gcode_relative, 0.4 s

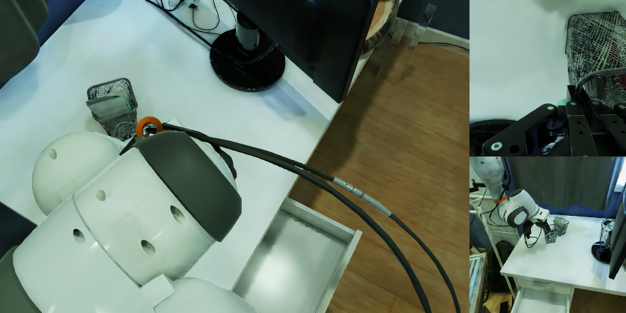R 509 292 105, 54 8 -84, 7 99 14, 5. Camera 38 96 1051, 44 3 -90, 7 -100 0

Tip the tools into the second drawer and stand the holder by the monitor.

G91 G1 X3.6 Y-7.3 Z18.6 A0.5 B-0.6 C0.1 S0.0
